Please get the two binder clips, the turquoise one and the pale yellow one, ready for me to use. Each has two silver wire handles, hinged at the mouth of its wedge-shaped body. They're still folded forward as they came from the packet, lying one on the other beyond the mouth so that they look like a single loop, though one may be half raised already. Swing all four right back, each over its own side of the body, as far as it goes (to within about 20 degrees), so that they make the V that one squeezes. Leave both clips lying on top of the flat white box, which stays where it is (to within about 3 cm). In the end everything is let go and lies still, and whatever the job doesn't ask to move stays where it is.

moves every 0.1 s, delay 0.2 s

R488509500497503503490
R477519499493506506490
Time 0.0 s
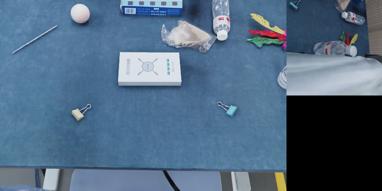C562 R612617337458571556509441581102e616559253 L389628348541576551492448585104e382560266

R469524499492506509500
R482514500495504505500
R482514500495504505490
R477519500493506506490
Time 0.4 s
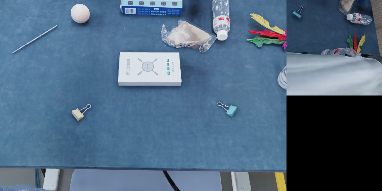C562 R604624337458573553518449584094e616563254 L389628348541576551492448585104e382560266

R469523500492506509500
R481513500496504506500
R482513500496504505490
R478518499494506506489
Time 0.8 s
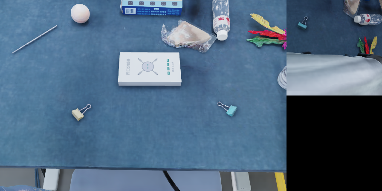C562 R594631337455574549529460587084e614571256 L389628348541576551492448585104e382560266

R469522499492507509500
R482514500495505505500
R481513501496504505491
R478519500494506505491
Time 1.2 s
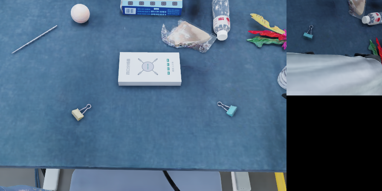C562 R586638336453575547538469587074e611578259 L389628348541576551492448585104e382560266

R469523499493506508500
R481514499495504505500
R483516500495504505490
R481522500494506505490
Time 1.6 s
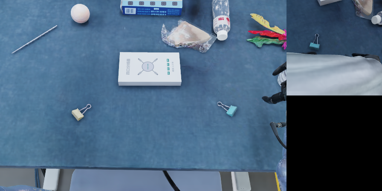C562 R577645336451575544546479587064e605588263 L389628348541576551492448585104e382560266

R476526499493506506500
R484517499496504504500
R487514500497503503492
R489515500497503503492
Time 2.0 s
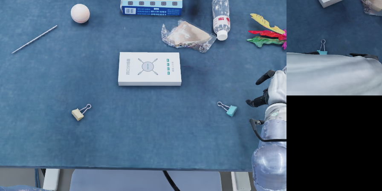C562 R570654336449575541553490584054e599595266 L389628348541576551492448585104e382560266

R488514499497503503500
R491511499497502502500
R493509500498501502500
R495507500499501502500
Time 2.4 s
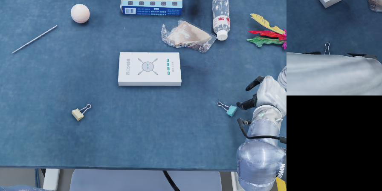C562 R565659336447575540556495582046e594600267 L389628348541576551492448585104e382560266

R494507500499501502500
R494506500498501501500
R494506500498501501500
R495506500
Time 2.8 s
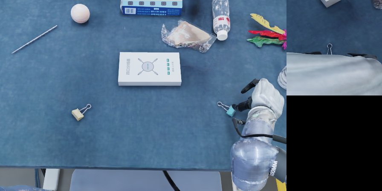C562 R563662336446575540558498582046e592601268 L389628348541576551492448585104e382560266

R498504500499501501500
R498501500
Re499498505
Re499498505
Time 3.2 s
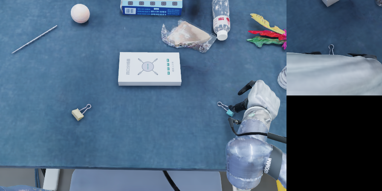C562 R562664336446575539559500581046e591602268 L389628348541576551492448585104e382560266

hold
hold
hold
R507507494
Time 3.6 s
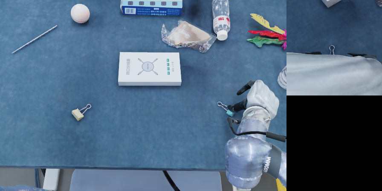C562 R561664336446574539559501581046e591602269 L389628348541576551492448585104e382560266

R511512488500499500500
R511513487
R503512495
R498512501
R494511502
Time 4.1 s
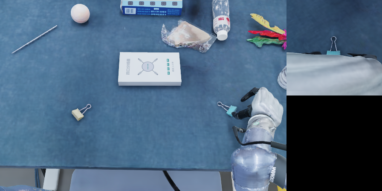C562 R565668333446575539558500581046e592602266 L389628348541576551492448585104e382560266

R494509502
R495507502
R496506501
R497506500e497500507
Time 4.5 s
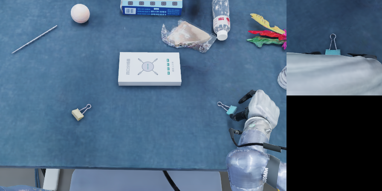C562 R564672333446575539558500581046e591603266 L389628348541576551492448585104e382560266

R498506500e498499507
R499505500
R500504500
R498504500
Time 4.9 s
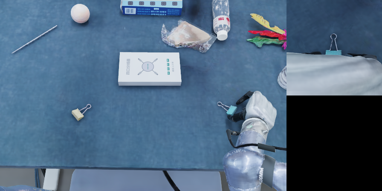C562 R564674333446574539558500581046e590603268 L389628348541576551492448585104e382560266

R498503500
R498502500
R497501499
R498501499
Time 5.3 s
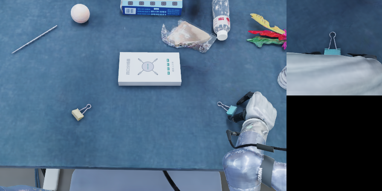C562 R564675334446575539558500581046e589604268 L389628348541576551492448585104e382560266

R498501500
hold
R499501500
R499502500
R499502500
hold
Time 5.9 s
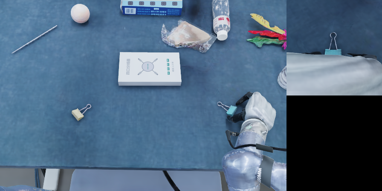C562 R563675334446574539558500581046e589604268 L389628348541576551492448585104e382560266

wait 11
R499500500
R499499500
R499500500500499500487
R500500501500499500487
R502499501
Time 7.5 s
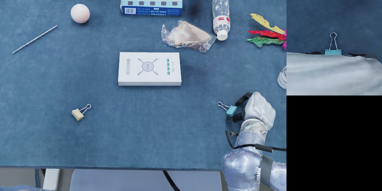C562 R563675333445574538558501582042e589604268 L389628348541576551492448585104e382560266

R503499501
hold
hold
R501499500501500500484
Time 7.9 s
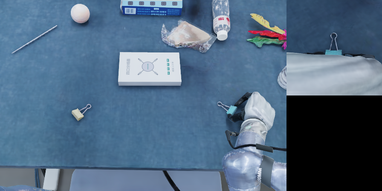C562 R563675334445574538557501582033e589604268 L389628348541576551492448585104e382560266

R500499500500500500484
R500500500500500499491
R500500500500500500491
R499500500500500500491
hold
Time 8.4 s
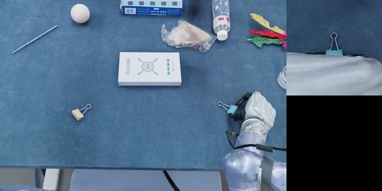C562 R563675334445575538558500582029e589603268 L389628348541576551492448585104e382560266

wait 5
R499488500 L515502497498505496489
R499475499 L529503494495509493489
R501476501 L527503494495509494500
R496484499497500503490 L527503494496509494492
R489487497493499506490 L532505493495510493491
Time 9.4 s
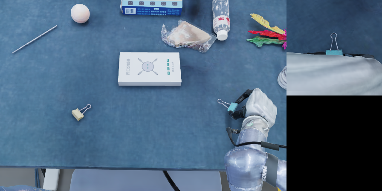C562 R562669333445575538557500582029e591602269 L396628347549575544495452587094e382559267

R491489499495500505490 L528504494496509494500
R488491497494500505490 L527503494496509494491
R482491495490499507490 L531504493495511493491
R484492497492499507490 L527503494496509494500
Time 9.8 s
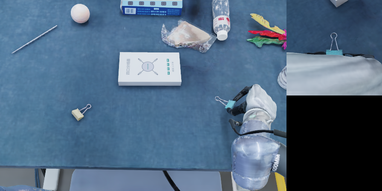C562 R558664332440573532556511582029e593599271 L407630344561572533502457590084e383557269

R485491497493499507490 L527503494496509494491
R481491494490499508490 L532504493495510492491
R484491497492499507490 L527504494496509494500
R485492497492499507490 L527505494496509494491
